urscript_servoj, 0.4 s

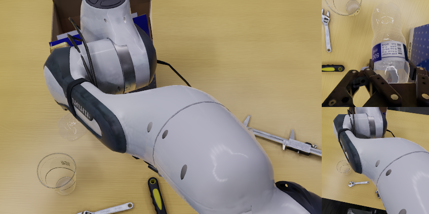R joints 6 17 22 -102 0 119 98, 564 301 183, -3 13 -99, 94 33 1, 62. Camera 90 139 1001, 50 3 -86, 6 -100 0
servoj([0.1034, 0.2922, 0.3847, -1.7790, -0.0056, 2.0787, 1.7081])
rq_move(76)

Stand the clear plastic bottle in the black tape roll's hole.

servoj([0.3102, 0.2955, 0.2942, -1.7304, -0.6619, 1.8644, 1.9428])
rq_move(193)
